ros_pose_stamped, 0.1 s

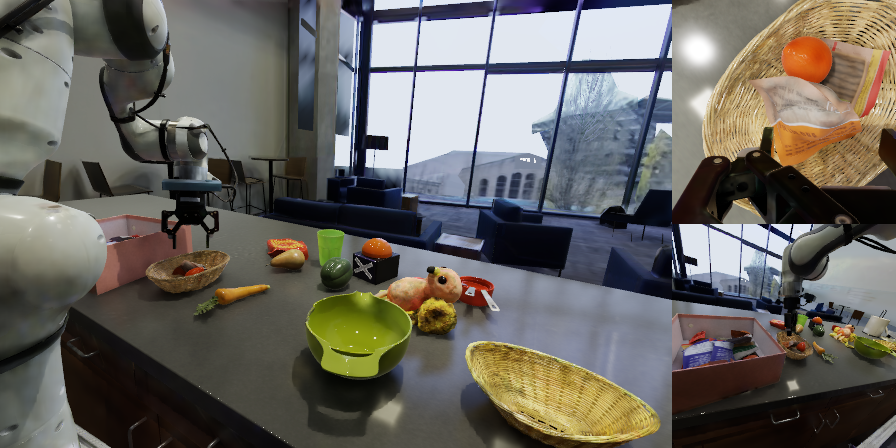R 491 256 95, -20 -15 -97, -70 71 3, 79. Camera -127 -444 382, 89 39 -23, 41 -91 4
pose: {position: {x: 0.4907, y: 0.2563, z: 0.0949}, orientation: {x: 0.378, y: -0.917, z: 0.033, w: 0.125}}
gripper: {position: 0.0786}

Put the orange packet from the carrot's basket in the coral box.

pose: {position: {x: 0.4973, y: 0.2607, z: 0.0953}, orientation: {x: 0.380, y: -0.916, z: 0.032, w: 0.124}}
gripper: {position: 0.0777}
